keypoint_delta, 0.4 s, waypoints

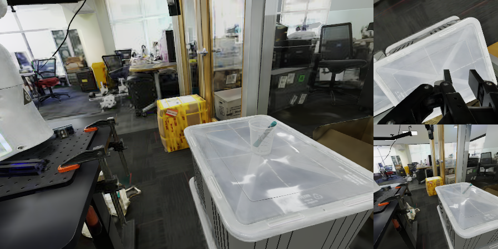R -25 -83 568, 5 99 11, 22 -12 97, 30. Camera 380, -4 41 91, 100 9 0

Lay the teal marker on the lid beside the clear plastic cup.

R633608517500495464537503459
